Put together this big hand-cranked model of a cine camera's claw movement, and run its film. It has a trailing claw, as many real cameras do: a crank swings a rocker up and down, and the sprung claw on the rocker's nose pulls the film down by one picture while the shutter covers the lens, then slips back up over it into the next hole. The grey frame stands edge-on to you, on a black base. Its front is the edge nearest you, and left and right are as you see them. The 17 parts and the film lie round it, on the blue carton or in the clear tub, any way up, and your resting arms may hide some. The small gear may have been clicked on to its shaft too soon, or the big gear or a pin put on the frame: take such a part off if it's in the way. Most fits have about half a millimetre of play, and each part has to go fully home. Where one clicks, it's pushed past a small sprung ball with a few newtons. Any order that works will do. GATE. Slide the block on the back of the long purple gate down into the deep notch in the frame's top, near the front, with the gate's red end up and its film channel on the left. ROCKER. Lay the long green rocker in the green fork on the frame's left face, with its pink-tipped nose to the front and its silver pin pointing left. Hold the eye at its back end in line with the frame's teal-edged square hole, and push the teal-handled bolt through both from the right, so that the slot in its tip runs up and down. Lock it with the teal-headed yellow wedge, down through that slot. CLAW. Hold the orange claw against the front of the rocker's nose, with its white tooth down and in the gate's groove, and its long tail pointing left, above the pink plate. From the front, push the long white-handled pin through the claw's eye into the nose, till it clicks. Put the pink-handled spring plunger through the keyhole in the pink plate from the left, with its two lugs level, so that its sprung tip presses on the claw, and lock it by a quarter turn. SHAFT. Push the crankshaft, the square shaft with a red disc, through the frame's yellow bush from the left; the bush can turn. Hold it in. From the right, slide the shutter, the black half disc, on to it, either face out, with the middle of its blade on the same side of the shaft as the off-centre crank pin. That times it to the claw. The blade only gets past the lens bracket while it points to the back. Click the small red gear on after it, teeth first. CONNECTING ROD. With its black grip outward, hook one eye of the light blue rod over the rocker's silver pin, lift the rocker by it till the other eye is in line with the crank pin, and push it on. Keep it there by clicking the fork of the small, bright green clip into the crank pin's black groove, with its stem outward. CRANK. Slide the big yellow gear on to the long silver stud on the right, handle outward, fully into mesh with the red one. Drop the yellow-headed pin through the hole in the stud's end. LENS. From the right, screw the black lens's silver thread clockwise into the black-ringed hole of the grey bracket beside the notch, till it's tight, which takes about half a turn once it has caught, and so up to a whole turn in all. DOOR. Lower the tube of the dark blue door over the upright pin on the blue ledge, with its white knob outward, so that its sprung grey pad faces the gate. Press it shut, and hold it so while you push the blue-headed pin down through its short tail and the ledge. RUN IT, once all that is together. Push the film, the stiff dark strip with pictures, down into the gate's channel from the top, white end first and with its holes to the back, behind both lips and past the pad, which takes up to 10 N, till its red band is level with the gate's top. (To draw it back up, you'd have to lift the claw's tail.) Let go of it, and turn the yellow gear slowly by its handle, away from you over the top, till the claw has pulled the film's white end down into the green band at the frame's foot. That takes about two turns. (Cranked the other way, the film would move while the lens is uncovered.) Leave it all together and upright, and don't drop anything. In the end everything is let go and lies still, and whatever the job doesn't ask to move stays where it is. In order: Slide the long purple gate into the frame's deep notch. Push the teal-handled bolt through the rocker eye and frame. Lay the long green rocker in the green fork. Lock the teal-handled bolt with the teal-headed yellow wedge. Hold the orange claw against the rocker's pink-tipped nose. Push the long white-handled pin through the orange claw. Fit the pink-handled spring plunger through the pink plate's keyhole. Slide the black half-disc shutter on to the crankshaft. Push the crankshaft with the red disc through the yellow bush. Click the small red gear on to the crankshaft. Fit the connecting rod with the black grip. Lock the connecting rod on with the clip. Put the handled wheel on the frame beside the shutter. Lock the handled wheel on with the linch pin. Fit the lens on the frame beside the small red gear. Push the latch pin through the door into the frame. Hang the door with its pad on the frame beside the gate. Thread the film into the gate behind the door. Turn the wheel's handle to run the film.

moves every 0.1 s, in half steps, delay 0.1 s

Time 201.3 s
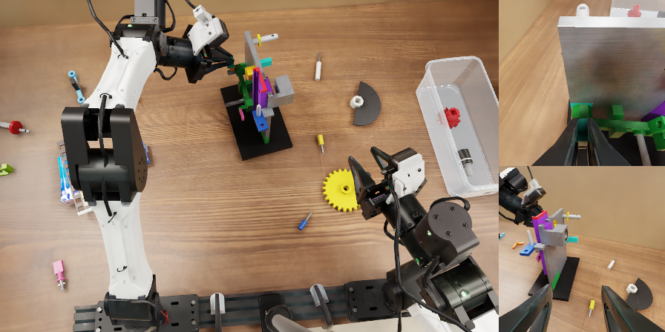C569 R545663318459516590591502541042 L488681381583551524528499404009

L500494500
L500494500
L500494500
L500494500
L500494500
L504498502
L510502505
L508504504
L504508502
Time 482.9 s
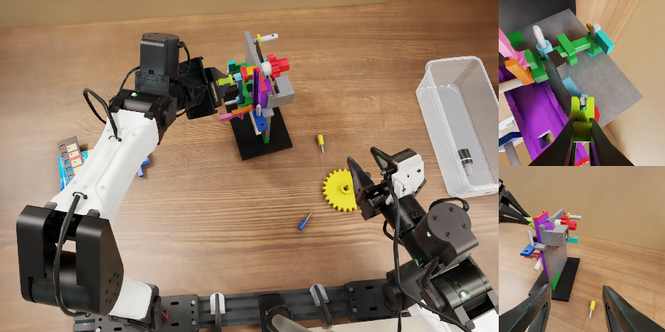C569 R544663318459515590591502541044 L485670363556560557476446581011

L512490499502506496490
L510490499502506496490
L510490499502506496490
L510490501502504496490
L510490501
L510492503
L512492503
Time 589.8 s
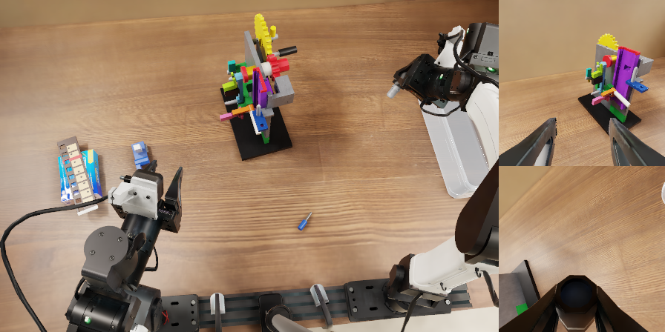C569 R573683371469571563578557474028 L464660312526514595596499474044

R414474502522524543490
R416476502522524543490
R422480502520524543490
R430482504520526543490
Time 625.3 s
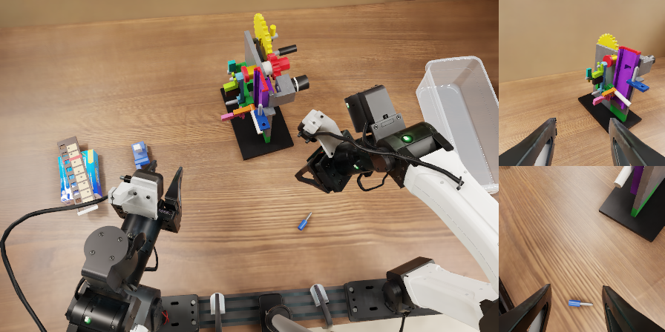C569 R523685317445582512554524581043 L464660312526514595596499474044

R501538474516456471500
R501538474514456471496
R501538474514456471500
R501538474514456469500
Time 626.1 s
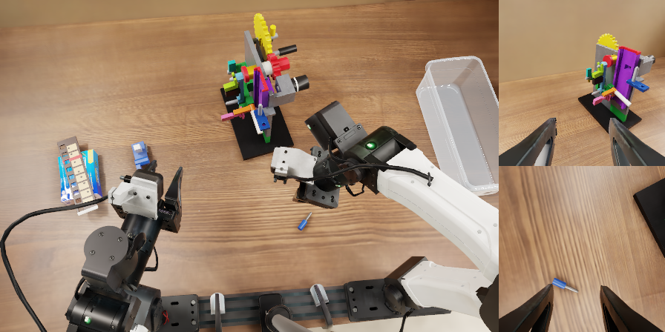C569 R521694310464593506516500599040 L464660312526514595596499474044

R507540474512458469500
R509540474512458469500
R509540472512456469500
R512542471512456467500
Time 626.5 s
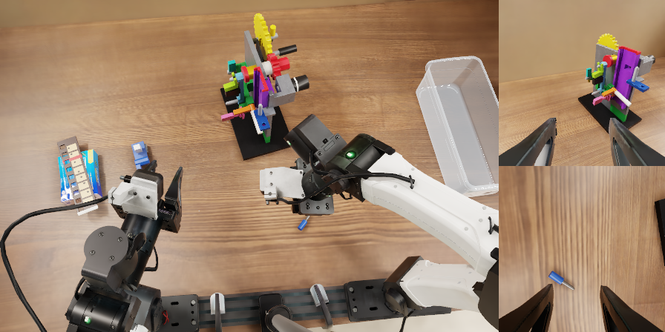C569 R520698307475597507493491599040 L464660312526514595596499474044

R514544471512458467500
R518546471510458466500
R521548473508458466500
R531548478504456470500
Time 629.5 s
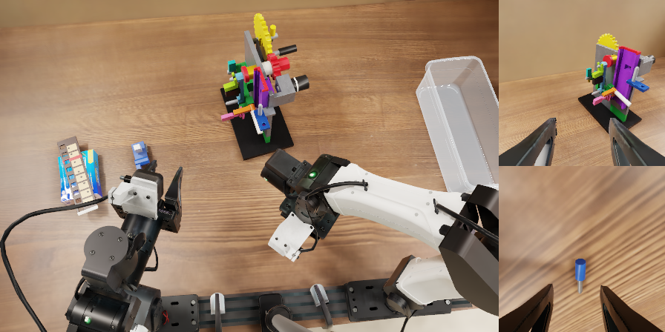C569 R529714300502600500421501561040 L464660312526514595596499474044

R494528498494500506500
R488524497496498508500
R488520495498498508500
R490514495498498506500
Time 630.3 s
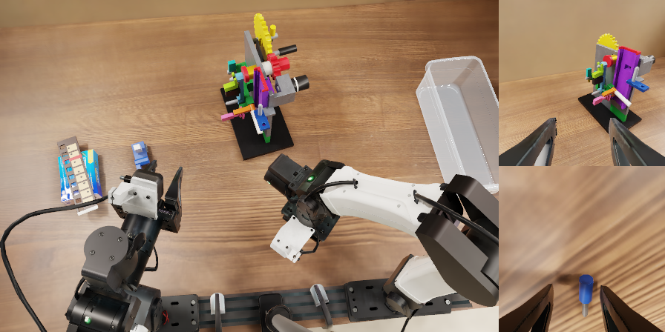C569 R529721300501600499421502562040 L464660312526514595596499474044

R486508495498498506500
R486502495498498506500
R486500497498498506500
R486500497498498506500
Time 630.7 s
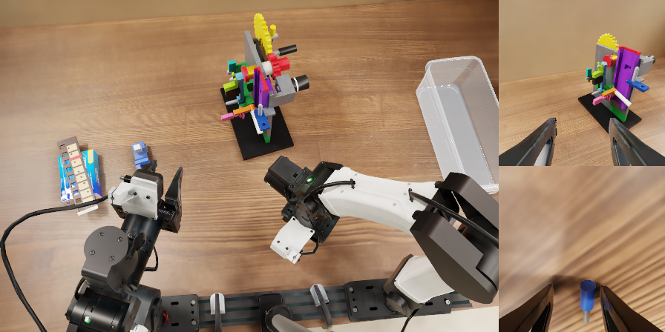C569 R529722300502600499421502562039 L464660312526514595596499474044

R486500497498498506500
R484500497498498506500
R486500497498498506500
R486500497498498506500
R486500497498498506461
R486500497498498506461
R492500496498498504486
R492500496498498504491
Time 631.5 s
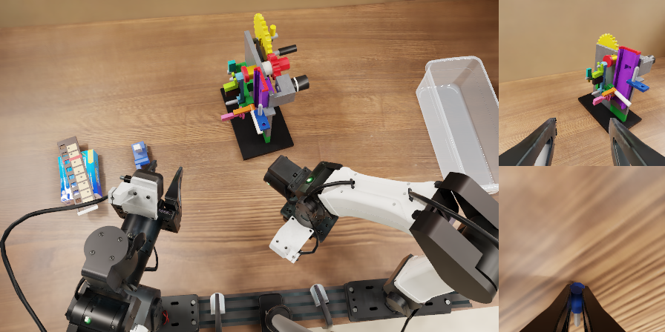C569 R529722300500600499421501562010 L464660312526514595596499474044

R492500496498498504491
R494500496498498504491
R494500496
R494500496
R494500496
R492500496
R494500496
R494500496
R494500496
R494500496
R498482498498500502491 L493504510491496514500
R504466502498502500491 L487508519483494527500
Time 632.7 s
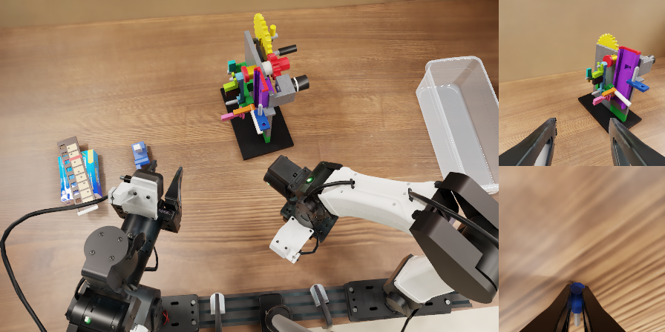C569 R529722300500600499421501561010 L464660312526516595596500474044

R500442508502504502491 L483508527476494537500
R489420521510506509491 L476498531480494541500
R480422535519520519491 L474496531480496543495
R482438541523532523491 L474500533480498545495
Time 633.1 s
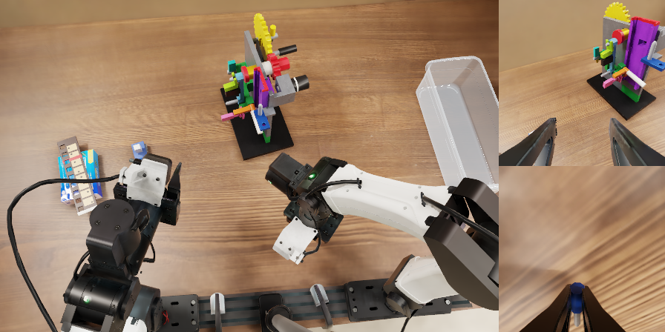C569 R530715299500600497421502562010 L462664317519536591596514474042

R490450540523542523491 L474500535480500545495
R498456534521546523491 L474502535480500545500
R502460532519548523491 L472504535478502545500
R509464526517550523491 L470506536478504543500
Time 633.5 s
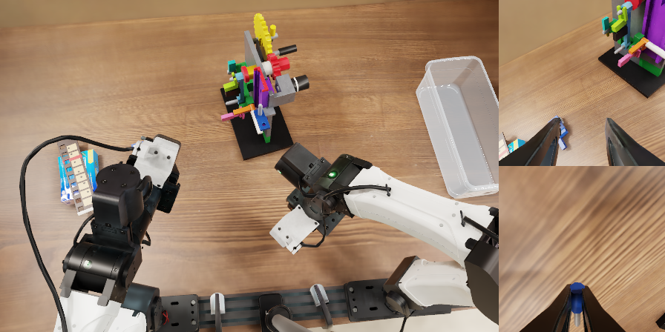C569 R528708303488599508435486574010 L460668322510554584590530469037

R509466526515550523491 L470506538476506543495
R511464527515550525491 L470508538476508541495
R513464527515550525491 L472510539474510539500
R513464527515550527491 L470514538474512539500
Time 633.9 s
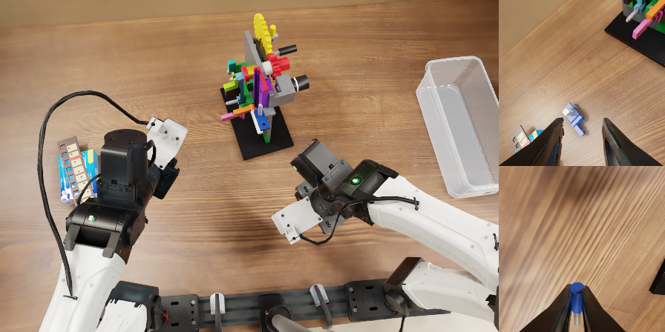C569 R528704307479596520455473585010 L456673328501570572582541459033

R515464525513550527491 L470518538474514537500
R515464525513550527491 L468516538474516537500
R517464525511548529491 L468522536472516535495
R519462527510548531491 L468524538470518534495
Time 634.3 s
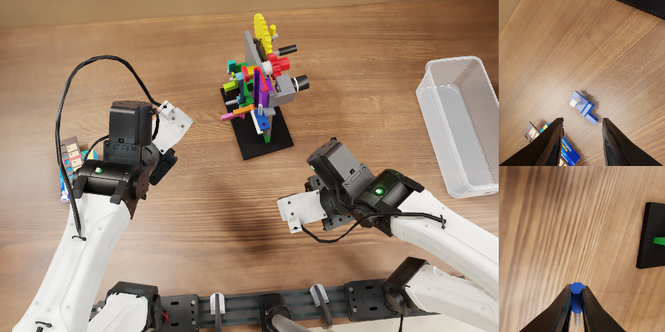C569 R529699309470590531478462590010 L452680333493582557571545445031

R519462525510548531491 L468528536468518532494
R517462521510546533491 L466530536468520530500
R517462521510546533491 L466534534468522528500
R521462521508546534491 L466538532467522526500
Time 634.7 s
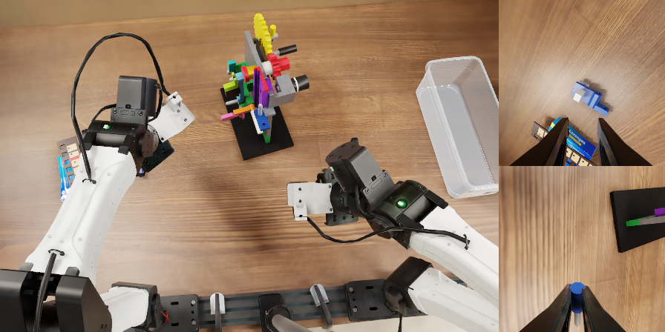C569 R530694312464583543502455589010 L448687338485590540558541430025

R523462521508546534491 L466542530465524524500
R523462519508546536491 L464544530465524524500
R523462517508544538491 L462548528465526522500
R525462517508544538491 L463550524465526520500
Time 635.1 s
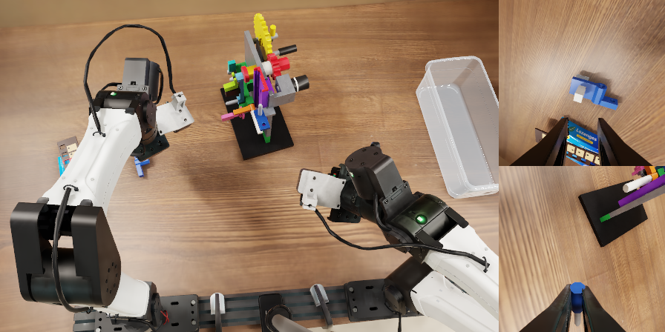C569 R532688315459573554527453584010 L444696341479595522545530416025

R527462517508542538491 L463552520463526518500
R527462517508542540491 L463554518461526516500
R527460515508540540491 L473536515475520511500
R529462514506540540491 L483514511488514507500
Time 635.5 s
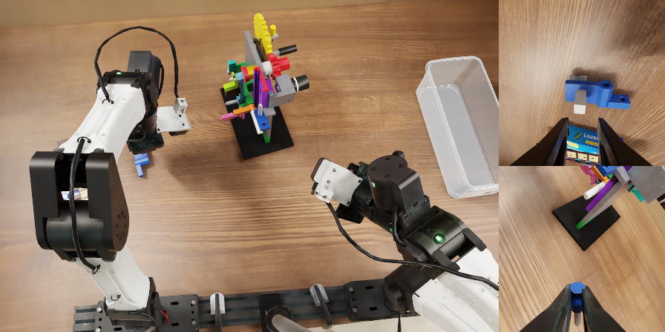C569 R534682316455561566550456575010 L439706343474596506533514407025

R529460514506538542491 L490496507498508504500
R531460514508538544491 L491494510
R531460512508536544491 L494496506
R534460510508536546491 L494496506
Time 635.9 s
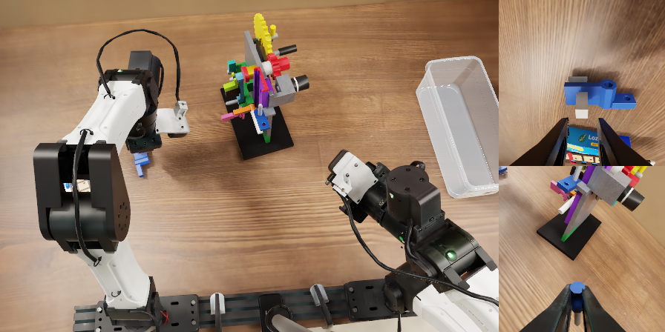C569 R537676318454548575568465564010 L438706344473596506529514405025

R534458508508534546491 L494498504
R534458506507532548491 L496500502
R534462506508530546491 L498502500
R530466506508526542491 L500502500
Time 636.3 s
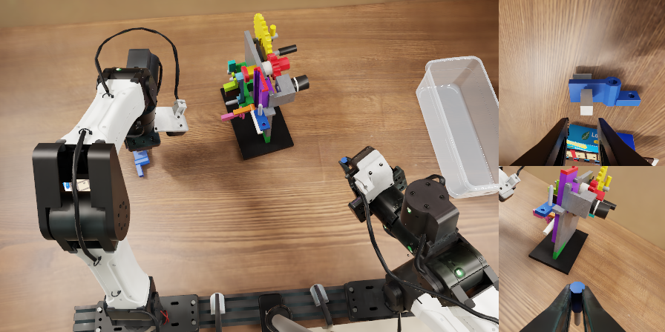C569 R540670318455534583582479553010 L438706344473596506529514405025

R528472503506522536491
R522480503503518526491
R522480503503516524491
R522478503505516524491
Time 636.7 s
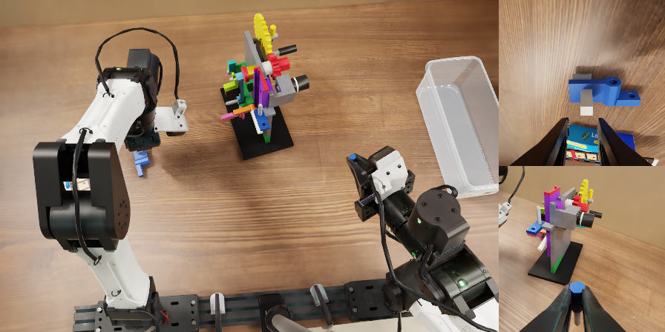C569 R542668318456527586587490548010 L438706344472596506529514405025

R522474501507516524491
R522476501509516526491
R522478501507514522491
R520486503503514516491
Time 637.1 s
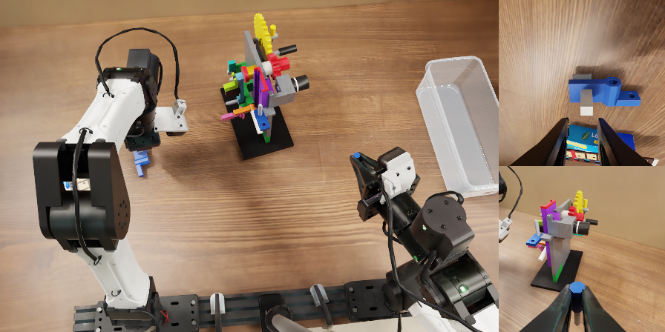C569 R543665318457520588589497545010 L438706344472596506529514405025

R518488503503512512491
R516490503504510508491
R516490505504510506491
R514488505504510506491
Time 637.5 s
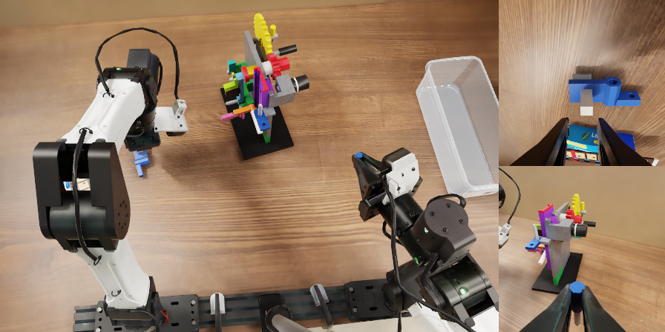C569 R543665318457519588590500544010 L438706344472596506529514405025

R514488503504510506491
R514492503502508506491
R510494503502506504491
R506498502
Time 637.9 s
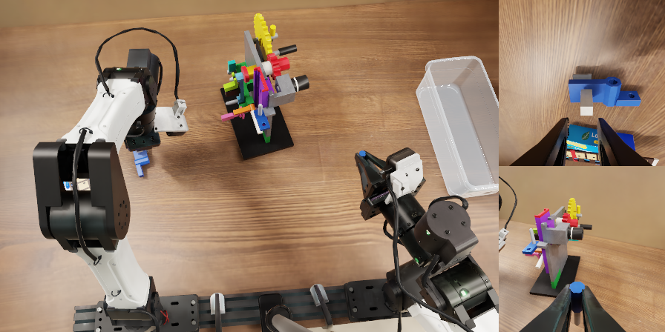C569 R545664319460517590591502541010 L438706344472596506529514405025

hold
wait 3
L500518498500500504500
L498530498502502506500
L498536494500502506500
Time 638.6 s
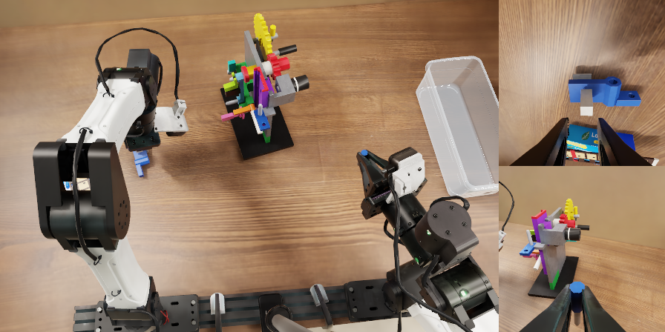C569 R545664319460516590592502540010 L437706345472596507529516406025

L493540486496500506500
L491538485496500504500
L491534487
L493528488
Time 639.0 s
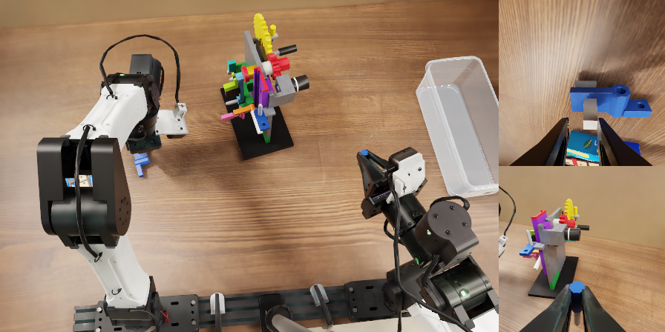C569 R545664319460516590592502540010 L437710345470595507529516406025

L493528488
L491528487
L491532487
L491528485
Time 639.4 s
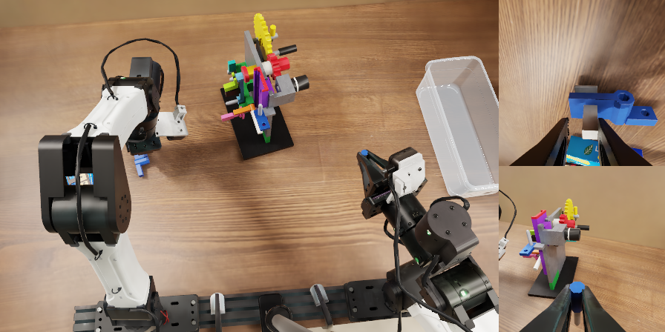C569 R545664319460516590592502540010 L436713346470595508529517406025

L495524486
L497518486
L497516488
L497514488
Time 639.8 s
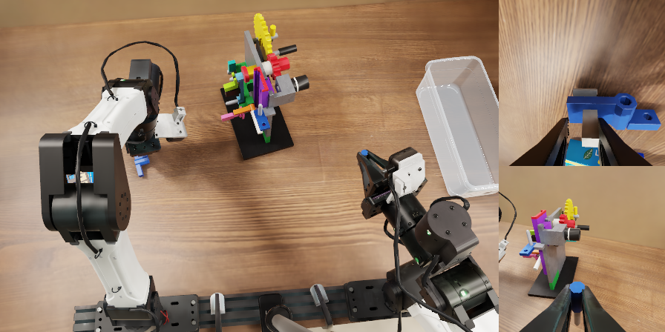C569 R545664319460516590592502540010 L435714346470595507529516406025

L497514488
L497512488
L498508494
hold
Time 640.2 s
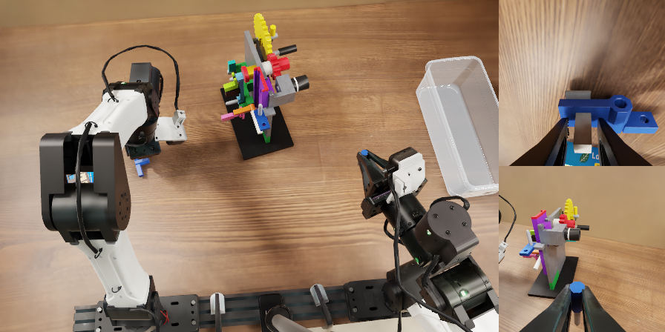C569 R545664319460516590592502540010 L435716344470595506528515405025

hold
hold
L500500500500500500475
L500500498500500500475
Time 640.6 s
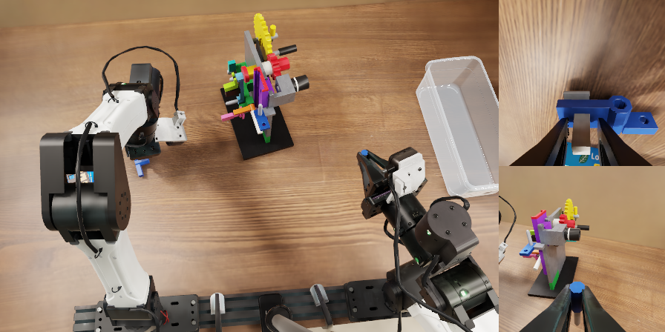C569 R545664319460516590592502540010 L435716344469595506528515405012

L500500498500500500489
L502500498500498500489
L502500500500498500489
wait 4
L500484500
L500466500
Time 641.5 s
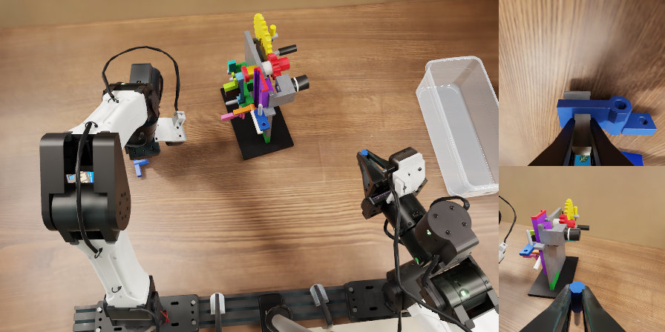C569 R545664319460516590592502540010 L435715344469595506528515405012

L512438505502502494490
L523408517511502489490
L544394530523500475490
L562394533530496464490
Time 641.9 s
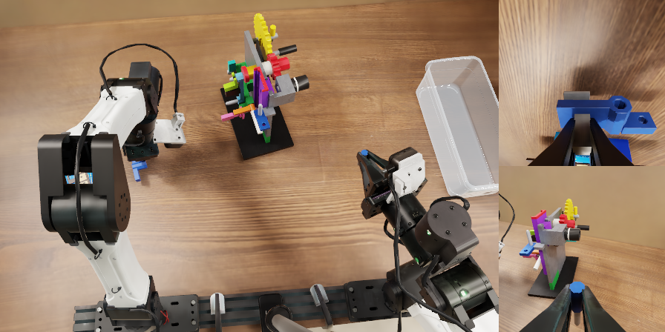C569 R545664319460516590592502540010 L436709341471596501529510405012

L577402530530494454490
L585410524529494449490
L589410523529494447490
L593406521529496445490
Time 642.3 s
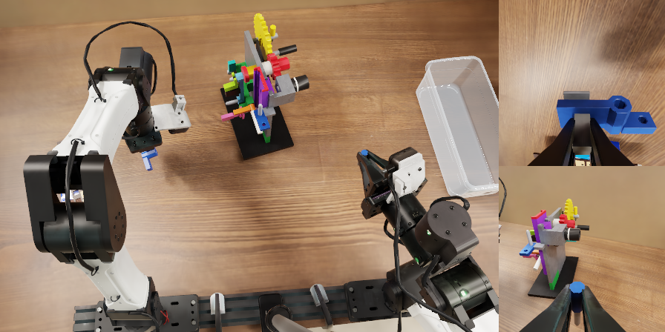C569 R545664319460516590592502540010 L444700343490599510537513408012

L589408523529496445490
L585412522529496445490
L583416520529498443490
L583420520529500443490
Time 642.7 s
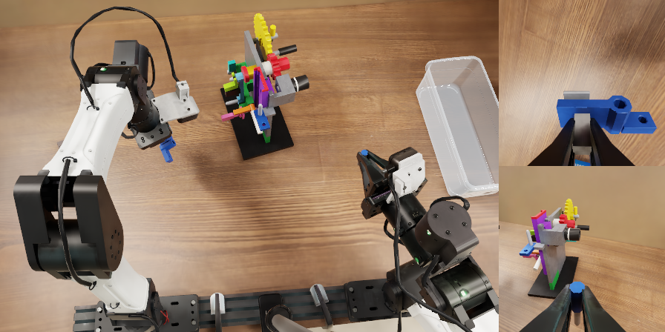C569 R545664319460516590592502540010 L455692345513597520543513411012

L587424515527502443490
L592432503523504443490
L590436499521504443490
L590434497521504443490
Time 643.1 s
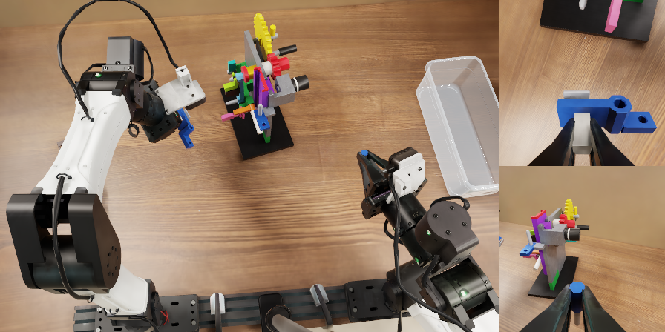C569 R545664319460516590592502540010 L464685348534588533548513413012

L588430495519504443490
L587430492519504443490
L585428490519506443490
L585430488517506443490
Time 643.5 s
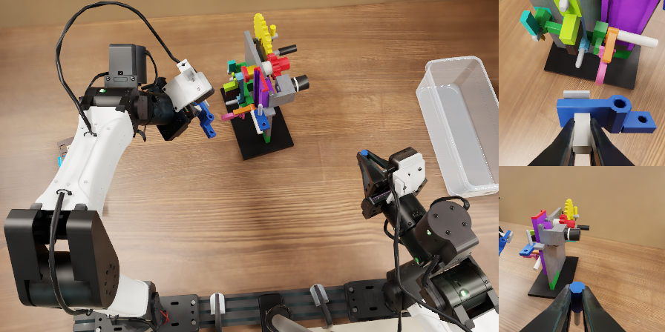C569 R545664319460516590592502540010 L474679350553573543553511416012

L583430486515506443490
L581430482513506443490
L577432480511508444490
L575434478509508446490
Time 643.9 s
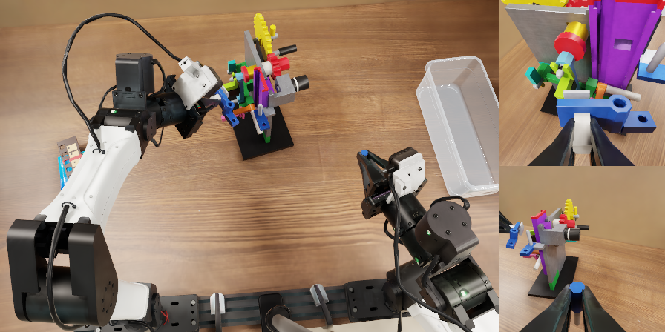C569 R545664319460516590592502540010 L485672353569551552556509417012

L567442477506508452490
L559448475502508458490
L551452477502506462490
L545454480504506466490
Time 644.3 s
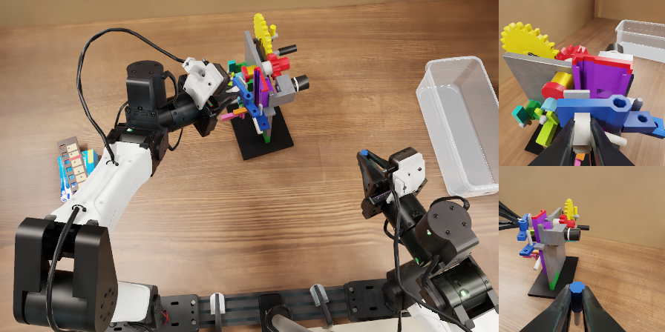C569 R545664319460516590592502540010 L492668353577532555557502418012

L539456480503508474490
L537456482503510482490
L533458484503512488490
L533458484506512492490
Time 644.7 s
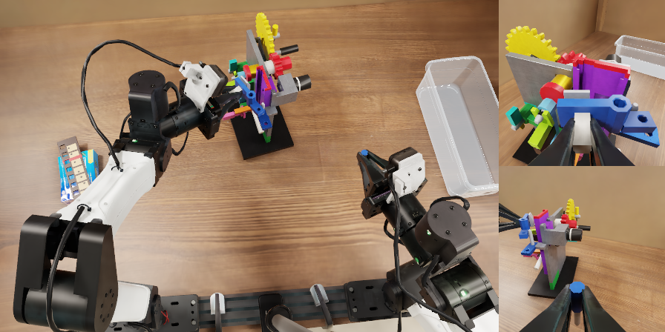C569 R545664319460516590592502540010 L493668352578527556560496420012

L533458484508514492490
L533458484508514492490
L533458484510514495490
L533458484510514495490
L525468489508510494490
L516478493504506496490
L510488497502504498490
L502498500500500500490
L494494498
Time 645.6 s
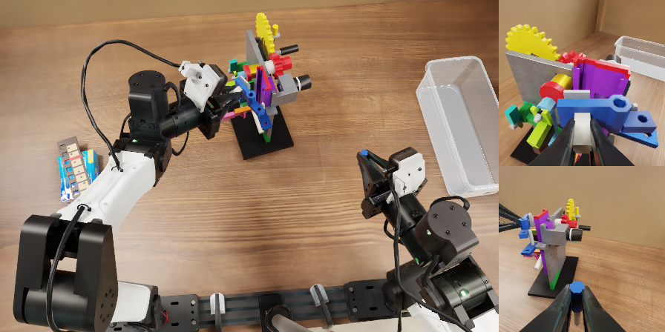C569 R545664319460516590592502540010 L493668352578527556560495420012

L486488495
L490476495
L494464494
L498448494512504501490
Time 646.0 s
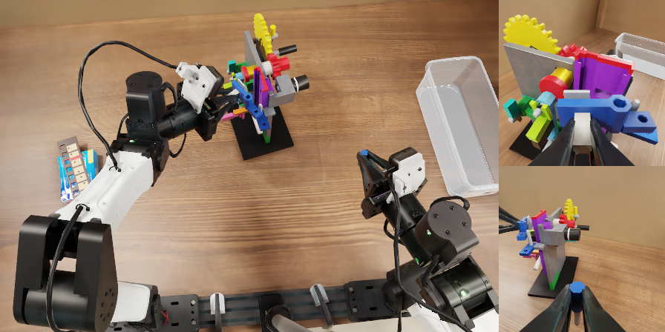C569 R545664319460516590592502540010 L491670351578531555560490421012

L500432498518506499490
L508422498522510499490
L516418497526514499490
L520416495528516499490
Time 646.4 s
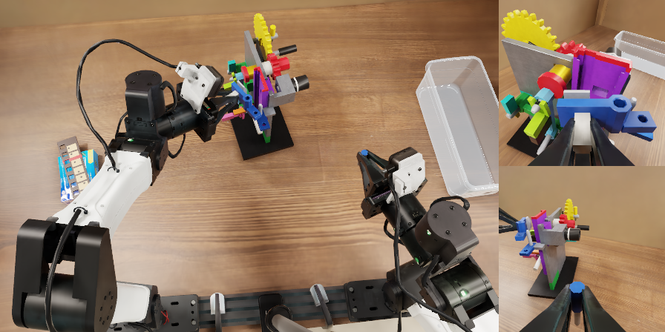C569 R545664319460516590592502540010 L491668351578531554560490420012

L524418493526516499490
L528424491524514499490
L535430490522512499490
L529436489520510499490
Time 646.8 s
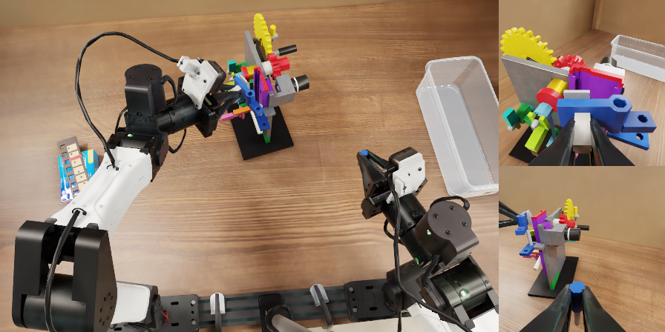C569 R545664319460516590592502540010 L493665351579529553557493418012

L530442492520510499490
L534444492518508499490
L536446492518508499490
L536452492518510499490
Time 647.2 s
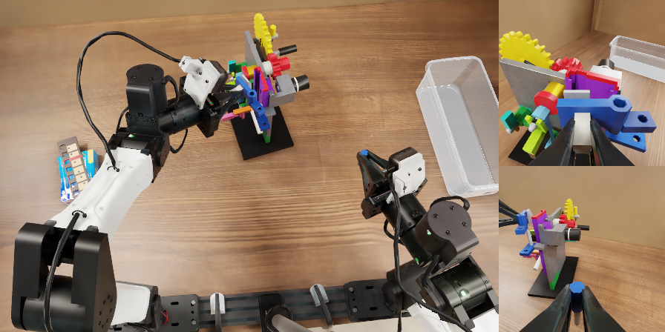C569 R545664319460516590592502540010 L494665351579529554558494419012

L534460492516510499490
L534466492516510497490
L532468492516510497490
L524476491510508499490
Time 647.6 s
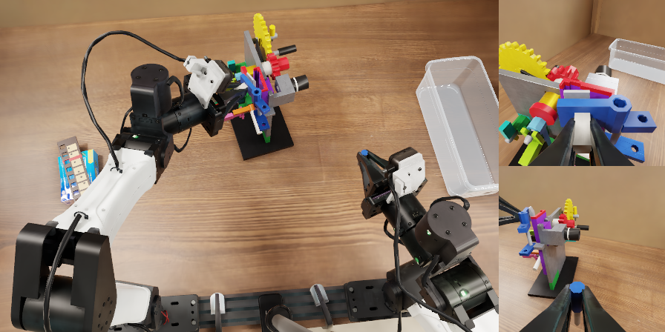C569 R545664319460516590592502540010 L497662351581526553556498417012

L510486495504504500490
L508484494506504500490
L508484496506504500490
L508486496504504500490
L506486496504504500490
L504484498506504500490
